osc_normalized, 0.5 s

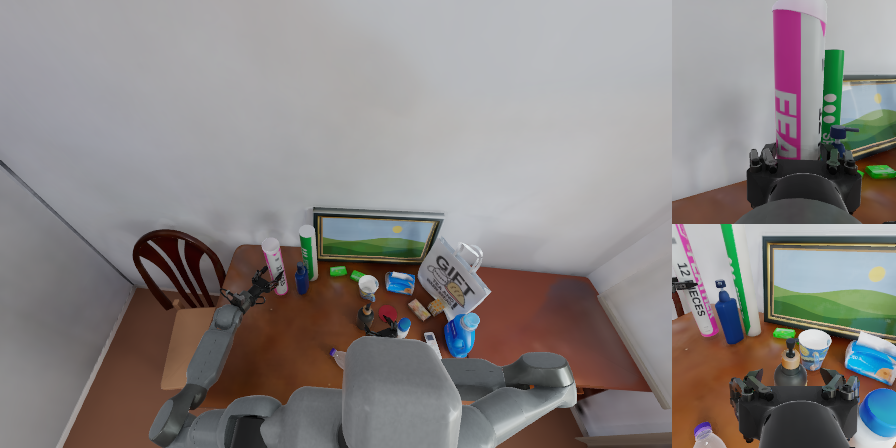R 412 -102 194, 77 36 -53, 42 -91 0, 88. L 598 330 228, 89 -44 -12, -44 -90 0, 66. Camera -43 56 1366, 63 2 -78, 7 -100 3

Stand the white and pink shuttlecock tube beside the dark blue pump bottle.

[0.000, 0.000, 0.000, 0.000, 0.000, 0.000, -0.99, 0.424, -0.245, -0.135, -0.001, 0.002, -0.048, -0.18]
